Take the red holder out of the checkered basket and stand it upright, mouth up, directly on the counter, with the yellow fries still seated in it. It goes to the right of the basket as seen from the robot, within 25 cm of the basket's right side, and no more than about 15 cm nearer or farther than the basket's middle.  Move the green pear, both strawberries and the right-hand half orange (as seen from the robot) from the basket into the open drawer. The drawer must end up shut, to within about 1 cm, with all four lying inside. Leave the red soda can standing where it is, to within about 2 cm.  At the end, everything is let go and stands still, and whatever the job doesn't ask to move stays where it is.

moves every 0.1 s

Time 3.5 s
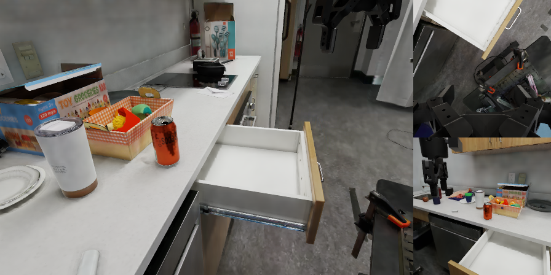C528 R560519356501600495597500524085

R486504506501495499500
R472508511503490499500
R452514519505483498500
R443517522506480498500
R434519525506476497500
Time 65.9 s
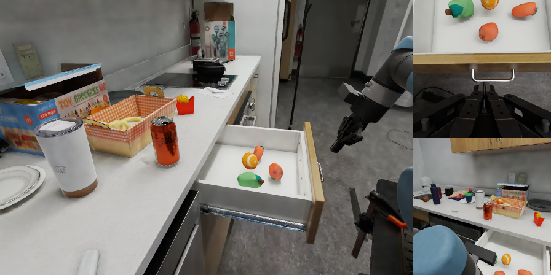C528 R589594395464592512531500595001

R499543499
R497541501
R497525501
R498511500
hold
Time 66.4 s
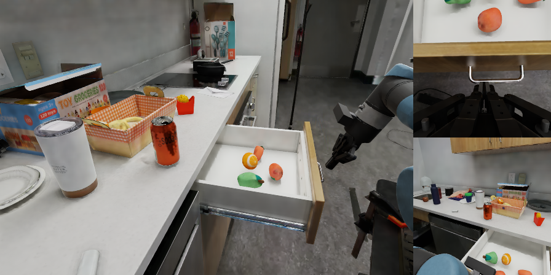C528 R588606396463592512532500595001

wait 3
R494500502500498501499
R489501504500496501499
R485501506500497500499
R484500505
R487500504
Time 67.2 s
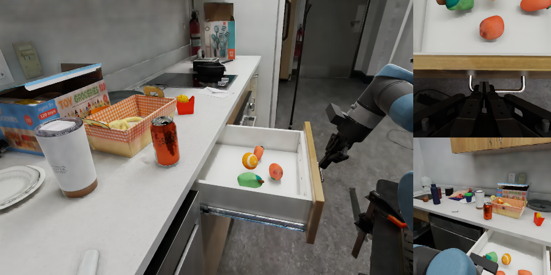C528 R583607397463592511529500596001

R490500503
R492500504
R492500504
R492500504
R492500503
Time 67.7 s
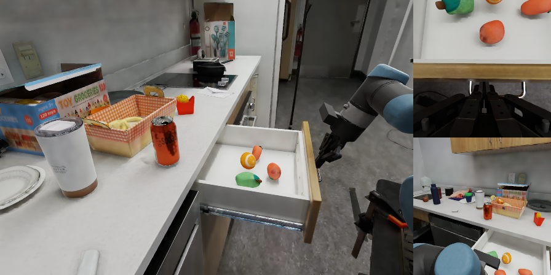C528 R579607398463592511529500596001

R489500504
R487500505500500501499
R483500506501500502499
R480500506501500503499
R475500507501500503499
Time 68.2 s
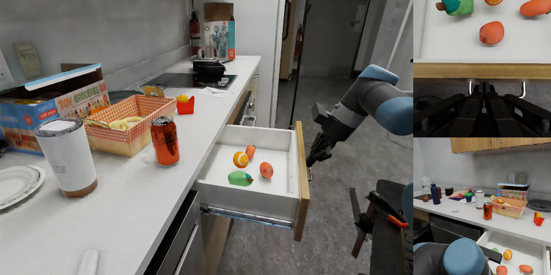C528 R573607400461591512529500596001

R472500508501499504499
R468500509501499505499
R466500510502499505499
R462500511502500506499
R459500511502500506499
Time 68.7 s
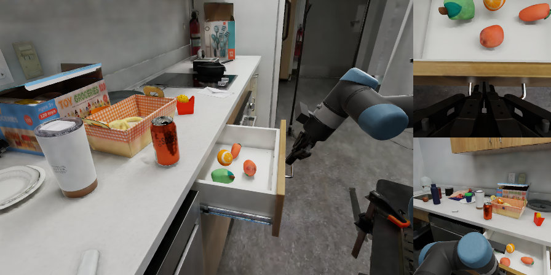C528 R558607405454588514529500596001

R456501512501500506499
R456501512501500506499
R456501512502500506499
R456500512502500507499
R455501512502500506499
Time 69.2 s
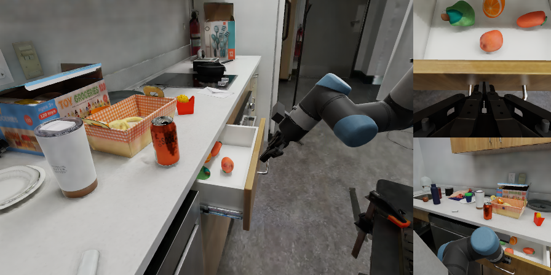C528 R539607411447583517529500596001

R455501512501500507499
R456501512502499506499
R456501512502499507499
R459501511502499506499
R461501510501500506499
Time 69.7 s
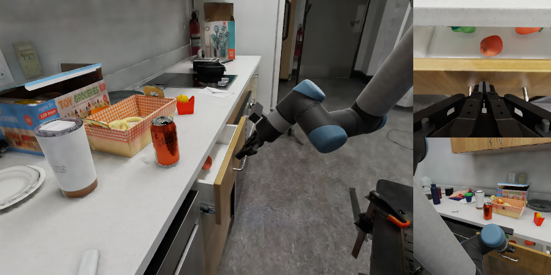C528 R521608417439577519529500596001

R467500508501500504499
R470500508501500504499
R475500506
R478501506
R483501504
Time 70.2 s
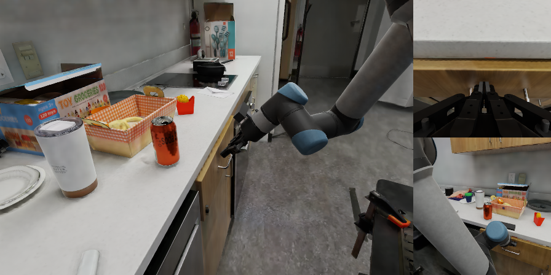C528 R509608420436574520529500596001

R486501504
R490501502
R492501502
R495501501
R496501501
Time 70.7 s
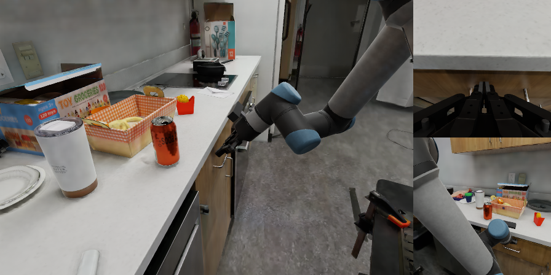C528 R506608421436574520529500596001

R498501501
R498501500
R499501500
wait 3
R498501500
R497501501
R496501501
R496500501
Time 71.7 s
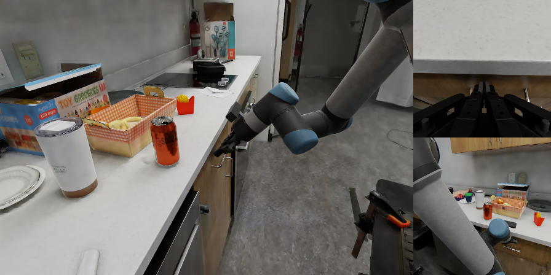C528 R504608422436574519529500596001

R498500501
hold
hold
hold
R513494497
R525488493
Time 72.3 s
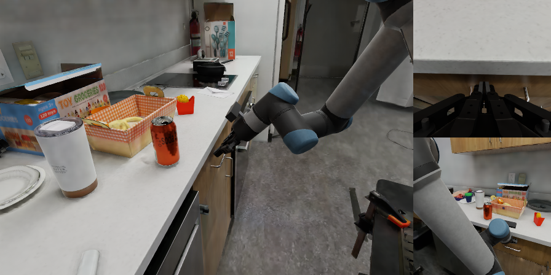C528 R506607421436574519529500596001

R534479491
R533473492
R524458494502494501499
R516447496503489501499
R507432499504484502499
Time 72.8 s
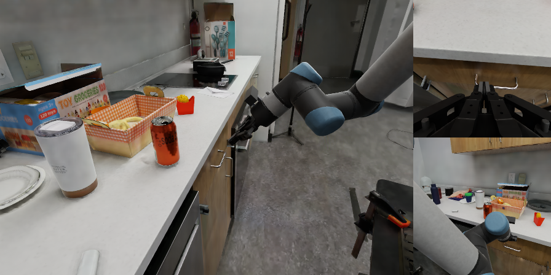C528 R517592417434574514520499598001

R504426500504484502499
R494423507505481503499
R486426513506480503499
R469440527506479503499
R458453536505480502499
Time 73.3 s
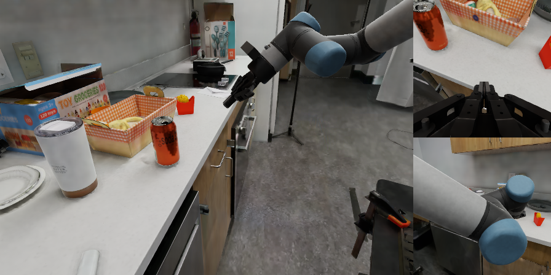C528 R510562423429571499491492599001

R447474544504481502499
R445486545504483502499
R442497546504484502499
R442498546504485502499
R442499546503485502499
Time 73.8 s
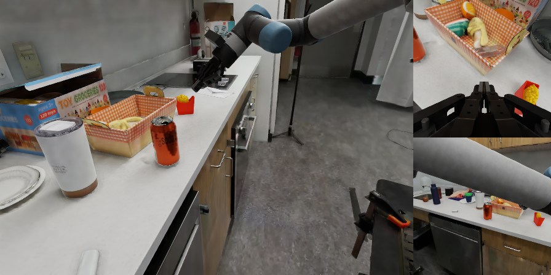C528 R486556445430569485466486593001

R442499546503485502499
R443500544503485502499
R444501543503486502499
R450507531502489501499
R455512521502491501499
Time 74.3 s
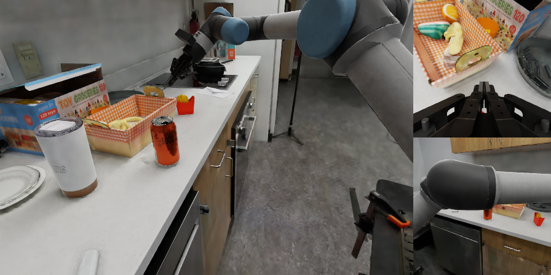C528 R462557464432569473448481583001

R463520503501495500499
R467524494
R472527486
R473526487
R482517489
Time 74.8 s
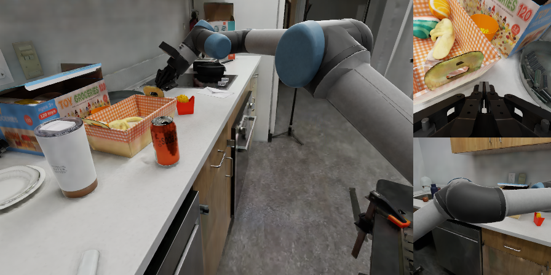C528 R448567461433569472445480581001

R489509492
R494502494
R494499494
R494499494
R495500494
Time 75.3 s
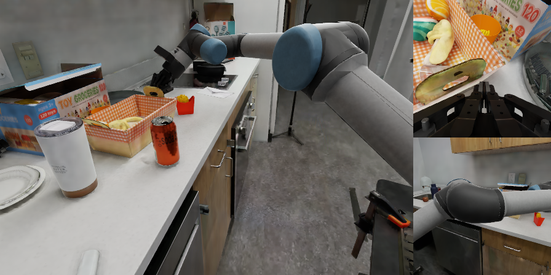C528 R444569458433569471445481581001

R494498495
R494498494
R494497494
R495499494
R496497496
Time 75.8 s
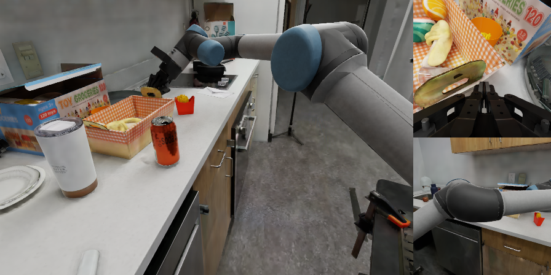C528 R442569456433569471445481581001

R498497498
R500497499
R500498499
R500498500
R500497500
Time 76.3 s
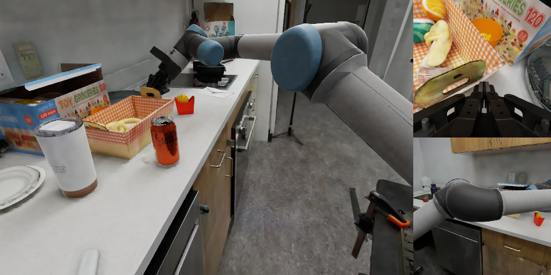C528 R442569456433569471445481581001

R500497500
hold
hold
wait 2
R509491506
R517484512
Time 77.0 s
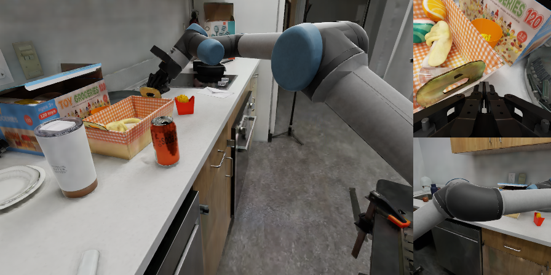C528 R443567456434569471445481581001

R524475517
R524473517
R524463514500500501528
R524456512500500501528
R525446509500500501540
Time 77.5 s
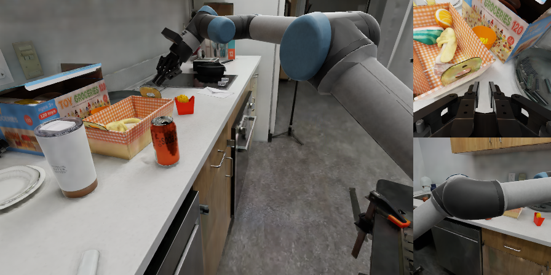C528 R453553462433569471445481581021

R526443509501500500540
R523447507501501500540
R520455507501501500540
R512474504500501500531
R506488503500500501519
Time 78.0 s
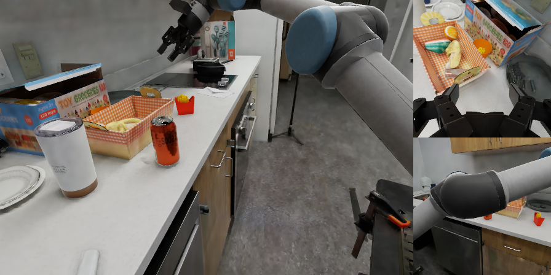C528 R461533464433569472445480581076

R501501503499500500508
R501503503
R501502503
R501505502
hold
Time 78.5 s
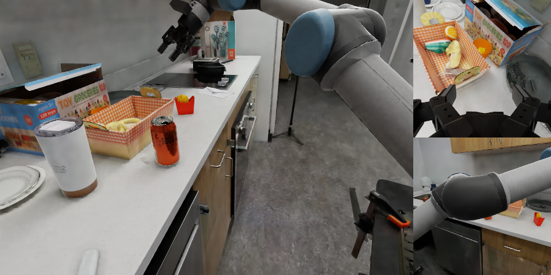C528 R462534464433569472445480581080

hold
hold
hold
hold
hold
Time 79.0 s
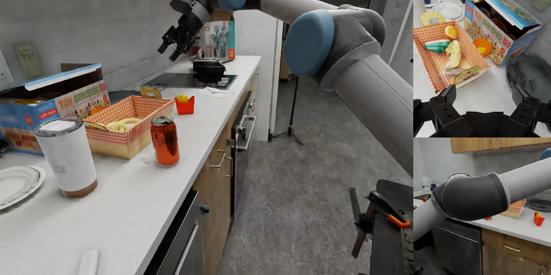C528 R462534464433569471445480581080

hold
hold
hold
hold
hold
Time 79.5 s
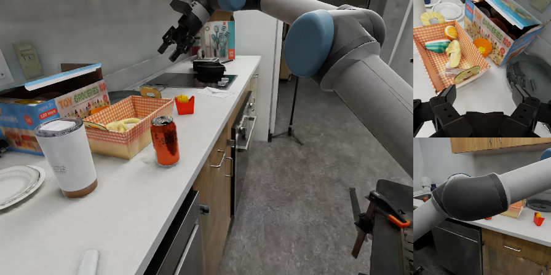C528 R462534464433569471445481581080

hold
hold
hold
hold
hold
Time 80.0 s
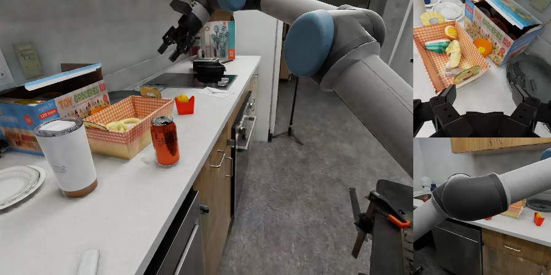C528 R462534464433569471445481581080

done
